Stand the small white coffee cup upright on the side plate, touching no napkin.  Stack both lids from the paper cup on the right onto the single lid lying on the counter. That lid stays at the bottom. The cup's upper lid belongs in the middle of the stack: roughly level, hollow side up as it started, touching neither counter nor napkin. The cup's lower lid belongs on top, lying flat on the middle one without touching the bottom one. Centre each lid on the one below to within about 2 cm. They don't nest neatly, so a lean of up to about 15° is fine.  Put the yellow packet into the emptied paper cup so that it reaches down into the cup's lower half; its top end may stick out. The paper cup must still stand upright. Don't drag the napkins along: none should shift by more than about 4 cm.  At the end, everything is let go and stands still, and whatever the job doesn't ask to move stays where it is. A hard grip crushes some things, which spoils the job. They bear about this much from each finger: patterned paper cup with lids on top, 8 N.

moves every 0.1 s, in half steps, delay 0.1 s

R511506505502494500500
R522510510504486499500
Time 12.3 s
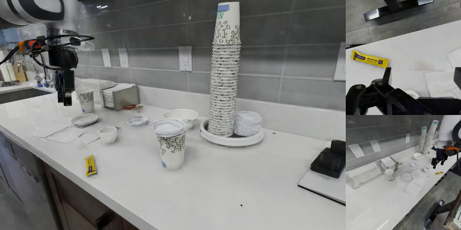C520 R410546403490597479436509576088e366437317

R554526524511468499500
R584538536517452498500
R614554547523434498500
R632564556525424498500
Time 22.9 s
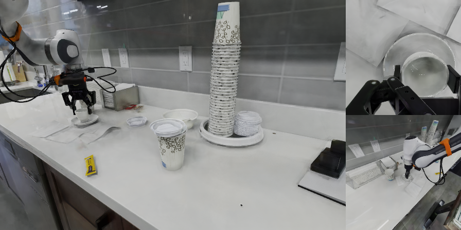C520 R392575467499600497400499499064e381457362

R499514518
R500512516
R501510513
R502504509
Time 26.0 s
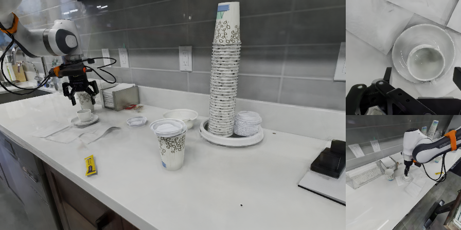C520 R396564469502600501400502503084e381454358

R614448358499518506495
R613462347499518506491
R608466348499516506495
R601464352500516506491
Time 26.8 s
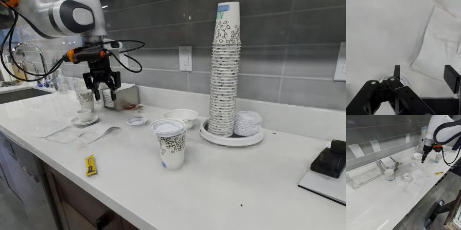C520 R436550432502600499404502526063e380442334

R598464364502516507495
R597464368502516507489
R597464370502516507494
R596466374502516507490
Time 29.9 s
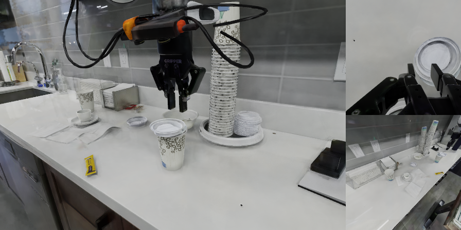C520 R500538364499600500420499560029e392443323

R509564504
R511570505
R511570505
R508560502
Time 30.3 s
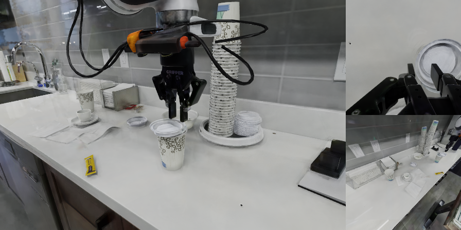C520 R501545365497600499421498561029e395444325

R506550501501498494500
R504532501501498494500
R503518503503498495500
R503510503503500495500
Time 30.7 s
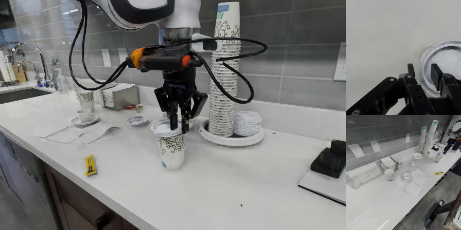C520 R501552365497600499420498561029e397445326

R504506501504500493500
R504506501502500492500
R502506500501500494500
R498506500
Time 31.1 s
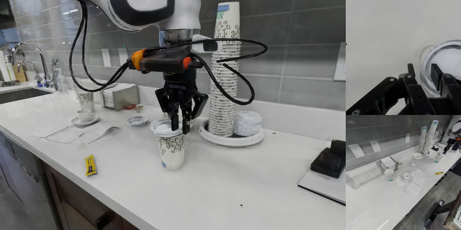C520 R502552365498600499421499561029e397445326

hold
hold
R496496499
R496494499
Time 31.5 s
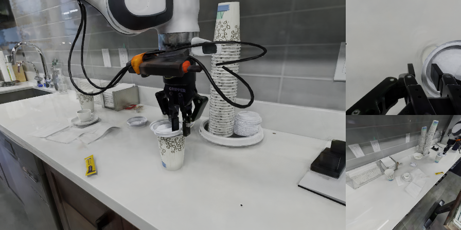C520 R502554365499600500421499561029e397445326

R498494500
hold
hold
hold
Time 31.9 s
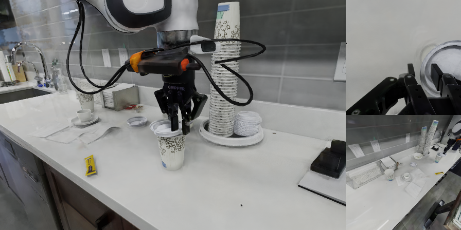C520 R502553365499600500420499561029e396445326

hold
R500502500500500500471
R500502500500500500471
R500500500500500500474
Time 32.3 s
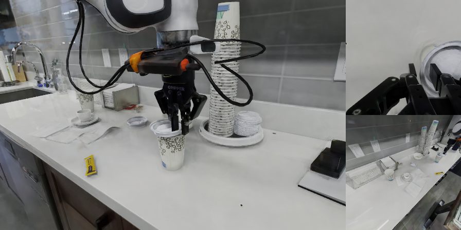C520 R502553365499600500420499561021e396445326

R500500500500500500484
R500500500500500500490
R500500500500500500490
R500500500500500500490
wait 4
R500486498
R500470498
R490450524
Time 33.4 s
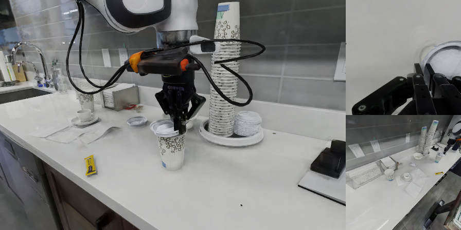C520 R502552365499600500420499561010e396445326

R477434550
R454446594
R437464626
R428492645497502505490
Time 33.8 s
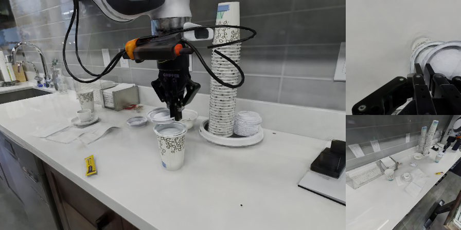C520 R498546374501600502419499559010e393444326

R427510649497504505490
R433526644497504505490
R441538642495506505490
R447546643495506503490
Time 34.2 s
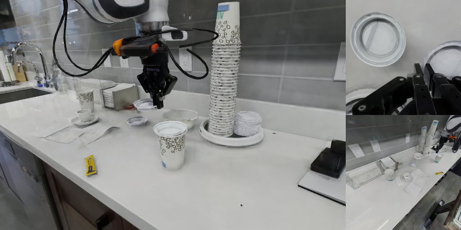C520 R485546397499600503419497558010e391444330

R453552647495506503490
R456556652
R458556657
R460556659500504500490
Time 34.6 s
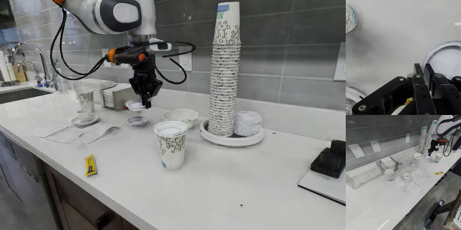C520 R473553418497600502419496559010e393447338

R460556659
R464554650
R469550641500506500490
R482540611500506500490
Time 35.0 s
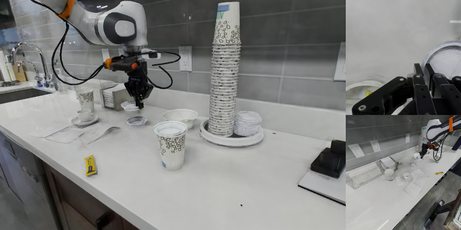C520 R463560440496600502419495558010e396453349

R495532585498506500490
R508520551498506500490
R515512531498506500490
R516506517498506500490
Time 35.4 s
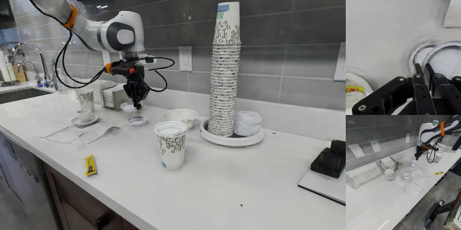C520 R459564451496600503419495558010e397459356

R514502510498506500490
R513502507496506499490
R511504505
R509504504
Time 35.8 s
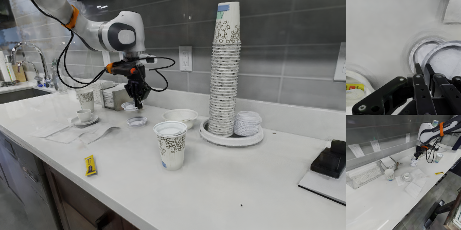C520 R460564453497600503420495559010e398460356

R506506501
R502502500
hold
hold
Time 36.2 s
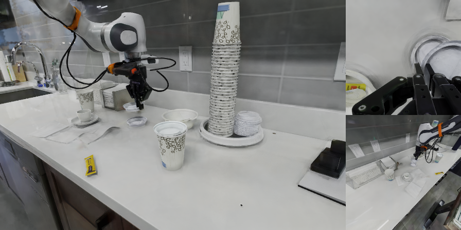C520 R461565453497600502421496561010e399461358

hold
hold
hold
hold
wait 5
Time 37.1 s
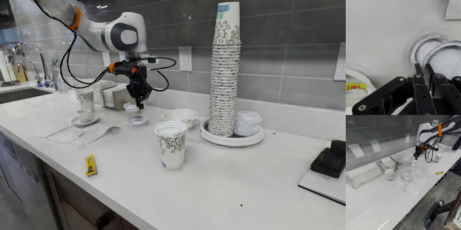C520 R461565453497600502421496561010e399461358

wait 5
R502516499
R509534498
R510560501
R513582505
R514584512
R513580516
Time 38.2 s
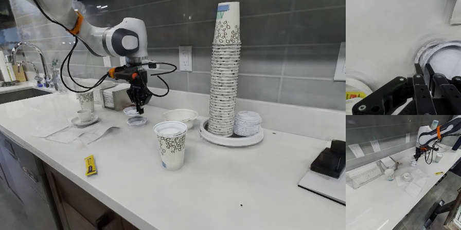C520 R461573451495600500421496561010e400463359

R513554516505498497490
R513530516507498498490
R513514516507498498490
R511508515505498497490
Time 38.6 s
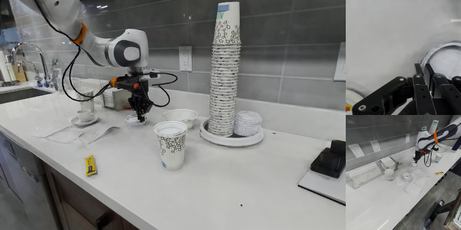C520 R461579451495600500421496561010e402466361

R511508515505498497490
R509508515505498497490
R509508513
R506508508
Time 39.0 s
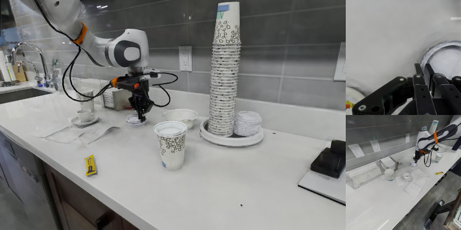C520 R462578452496600501421496561010e402466361

R505508505
R503504503
hold
hold
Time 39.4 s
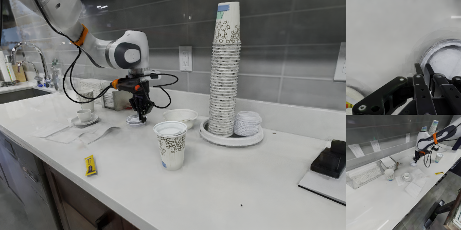C520 R462580453497600502421496561010e402466361

R501498502
hold
hold
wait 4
R500500500500500502519
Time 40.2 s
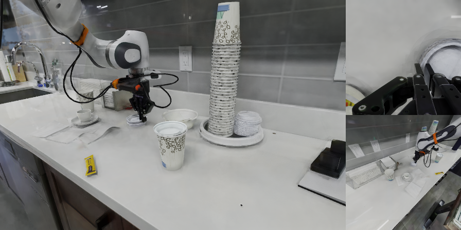C520 R463579453497600502420496560010e402466361

R499500498500500502519
R499500498500500502519
R499500498500500502510
hold
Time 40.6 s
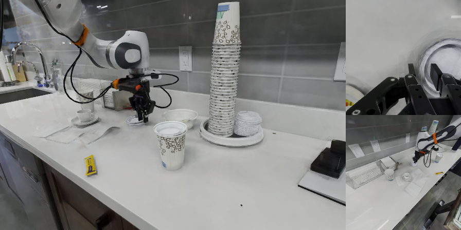C520 R463580453497600502420496560028e402467361

hold
R496498499
R496498499
R496498499
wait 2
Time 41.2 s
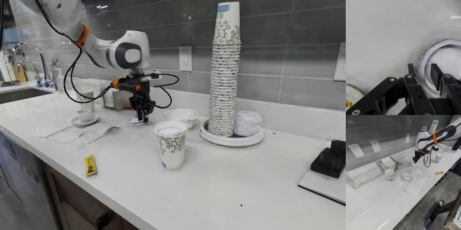C520 R463580453496600502420496560029e402467361

R498482500
R500466500
R505426481
R510392461
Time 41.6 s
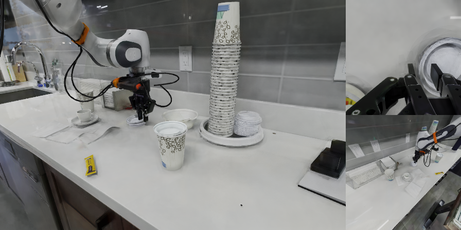C520 R463578454496600502420496560029e402466360

R524380411
R535382371499500498500
R541396337
R537410320
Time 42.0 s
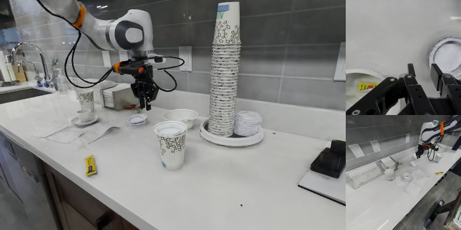C520 R471560442497600502420496560029e400458352

R530422314499500498500
R527432313
R525446312
R525458312499500498500
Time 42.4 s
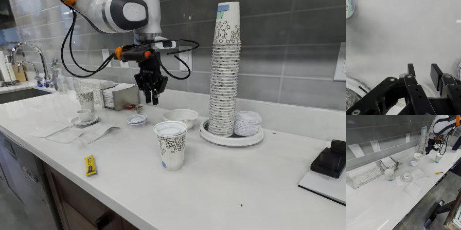C520 R479550419497600501420498560029e396450340

R525476321
R522488330
R512498369
R504504402499500496500
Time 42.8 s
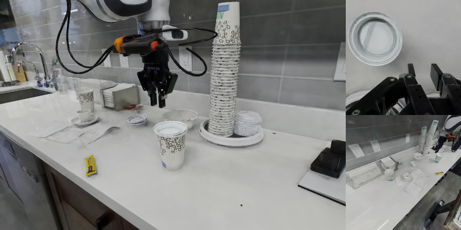C520 R487545393497600500421498561029e392444330

R493504447
R487504476
R490504491501498494500
R493504494501498494500
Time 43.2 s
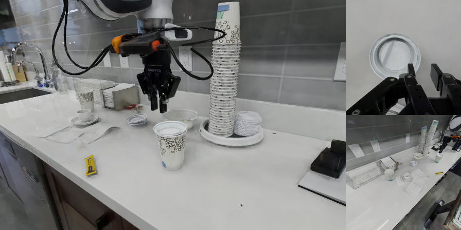C520 R487545384496600499421498561029e390443327

R493504496501498494500
R493502496501498494500
R495500497
R497498497
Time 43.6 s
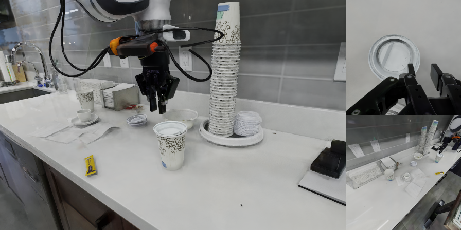C520 R487546384498600500420498561029e389442326

hold
hold
R504502499
R504502501
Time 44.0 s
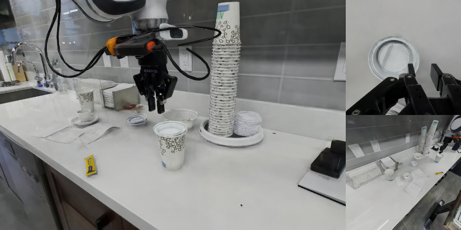C520 R486545384499600500420499560029e388442325

R504502501
R504502501
R504502501
R504502501
R504502501
R504502501
R504502501
R504502501
R504502501
R503500503
R503498503
R503498503
